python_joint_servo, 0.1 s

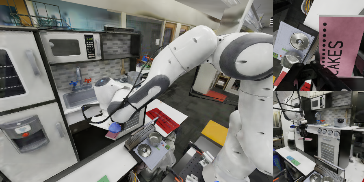R joints 31 20 4 -116 -16 130 103, 502 295 379, 6 -19 -98, 87 50 -5, 64. Camera 79 524 907, 66 -58 -48, -63 -77 6
arm.servo_j([0.533, 0.347, 0.066, -2.018, -0.278, 2.273, 1.806])
arm.gripper.move(0.064)

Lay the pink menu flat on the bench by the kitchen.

arm.servo_j([0.556, 0.485, 0.044, -1.939, -0.289, 2.324, 1.912])
arm.gripper.move(0.025)
